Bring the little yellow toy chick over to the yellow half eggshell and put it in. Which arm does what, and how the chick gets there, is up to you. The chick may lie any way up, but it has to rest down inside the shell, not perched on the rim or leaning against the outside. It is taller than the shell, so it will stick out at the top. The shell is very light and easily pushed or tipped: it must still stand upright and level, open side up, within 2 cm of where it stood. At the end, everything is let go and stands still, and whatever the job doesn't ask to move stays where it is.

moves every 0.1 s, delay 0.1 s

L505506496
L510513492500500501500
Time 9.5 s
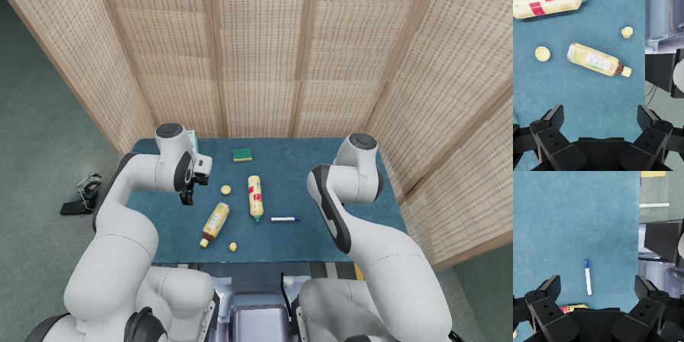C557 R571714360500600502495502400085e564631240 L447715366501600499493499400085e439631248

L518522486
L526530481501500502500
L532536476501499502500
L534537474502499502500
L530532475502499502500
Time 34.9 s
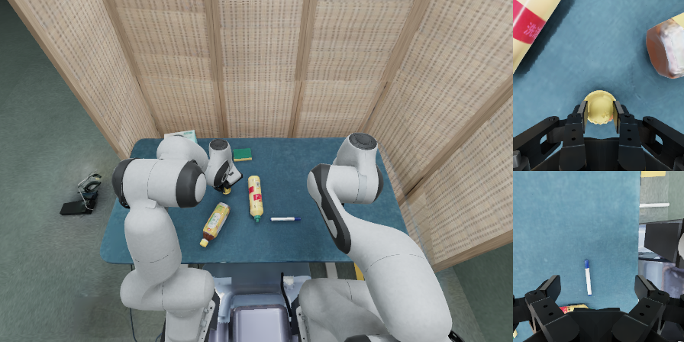C557 R571714360500600502495502400085e564631240 L468784410500600499428499431029e445638332

L500498501
L499497499
L499497499
L499497498
L499497498
L499497498
L499497498
L499497498
L499497498
L499497498
L499498498
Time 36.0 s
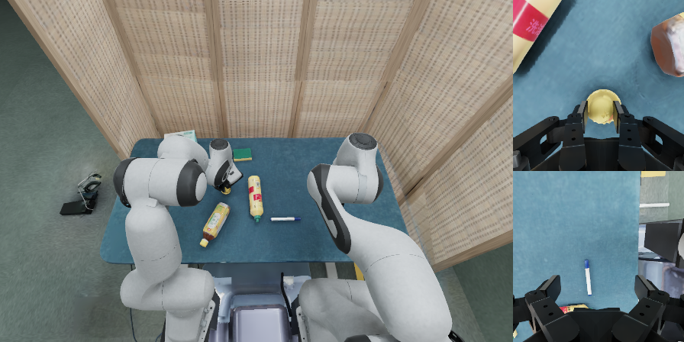C557 R571714360500600502495502400085e564631240 L468784411500600500428500430029e446639333

L499499497
L499500496
L499500497
L499500498
hold
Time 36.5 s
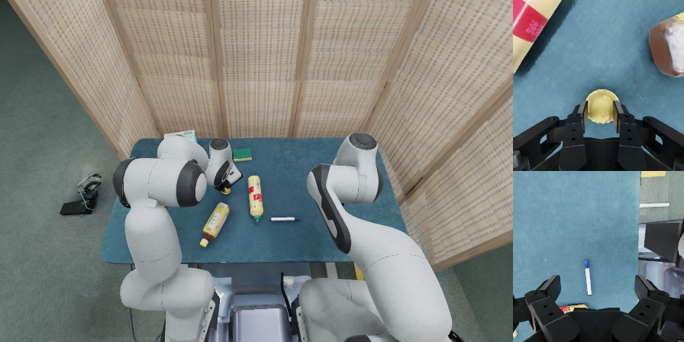C557 R571714360500600502495502400085e564631240 L468784410500600500428500430029e446639333

L500500500500500500525
L500500500500500500525
L500500500500500500525
L500500500500500500517
L500500500500500500505
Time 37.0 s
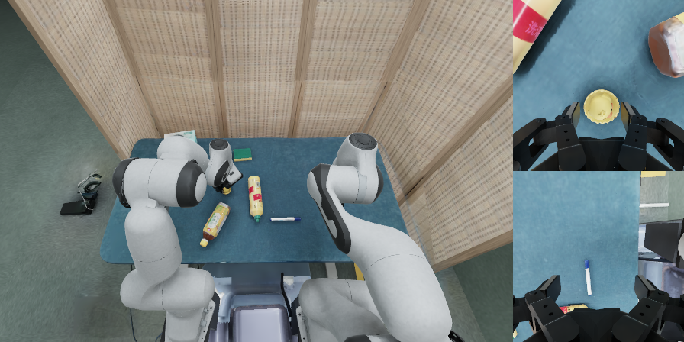C557 R571714360500600502495502400085e564631240 L468783410500600500428500430051e446638332

hold
hold
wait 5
L500491500500500500531
L500483500500500500531
L500469499500500500530
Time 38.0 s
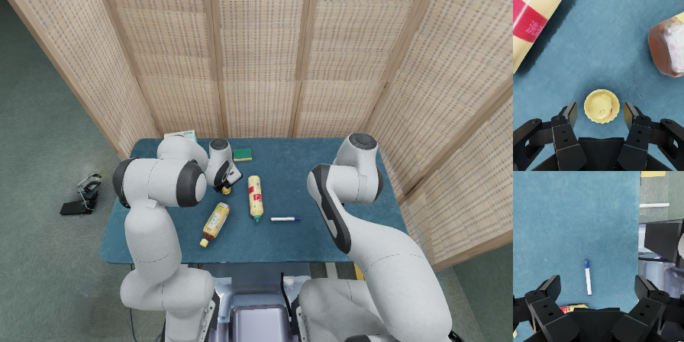C557 R571714360500600502495502400085e564631240 L468783410500600500428500430061e446638331

L500457499499500499518
L502448498499500499505
L503444497
L503449496
L504457496499501497500
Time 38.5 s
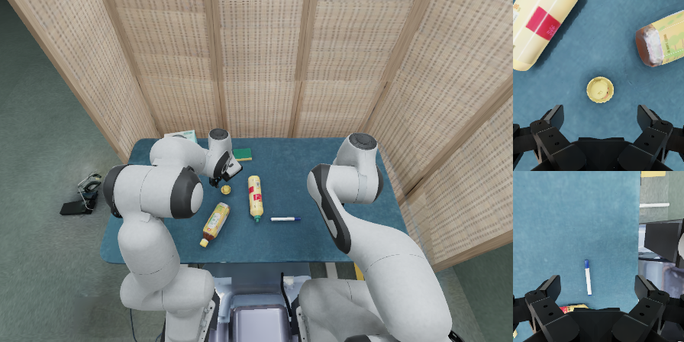C557 R571714360500600502495502400085e564631240 L467767411497600500429498430085e445632322

L504474496499502496500
L504489497499502496500
L505499497498502496500
L505504497498501496500
L506504498498501496500
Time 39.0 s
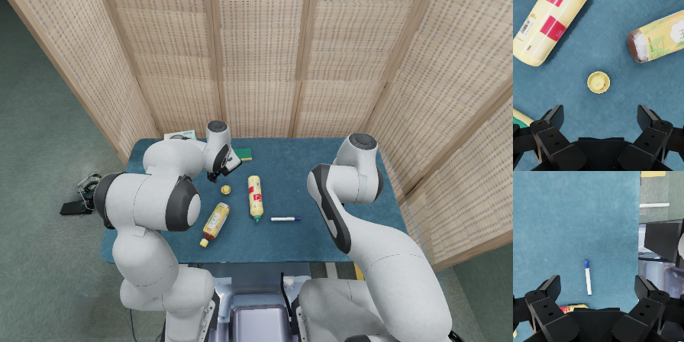C557 R571714360500600502495502400085e564631240 L467758411497600501429499430085e446629315

L506503499498501496500
L505502500499502497500
L503502501
L502502501
L501502502
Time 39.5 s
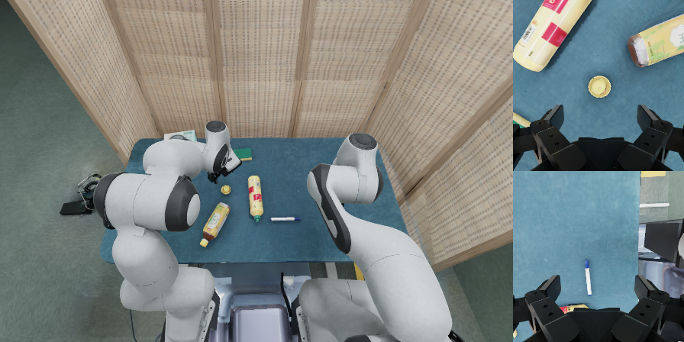C557 R571714360500600502495502400085e564631240 L468758410500600500428500431085e445629315

L501502502
L501502502
L501502502
L501501502
L501501503
L501500503
